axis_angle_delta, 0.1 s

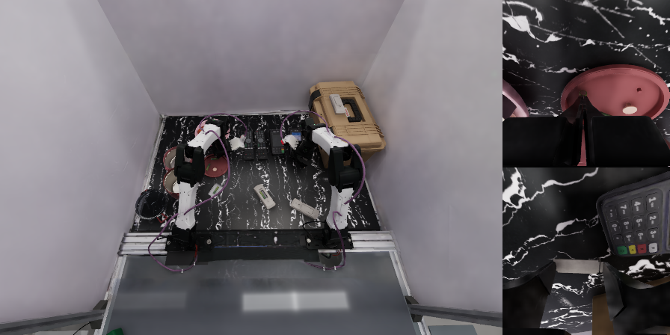R 395 -241 33, 8 19 -98, 92 -40 0, 61. L 432 202 26, 5 -7 -100, -98 -19 -3, 0. Camera -179 32 952, 50 0 -86, -1 -100 0

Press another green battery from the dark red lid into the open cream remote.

right position: 0.0 0.0 0.0; rotation: -0.13 -0.68 0.72 0.1; gripper: 5.6
left position: -0.8 0.2 2.8; rotation: 0.26 0.96 -0.01 2.4
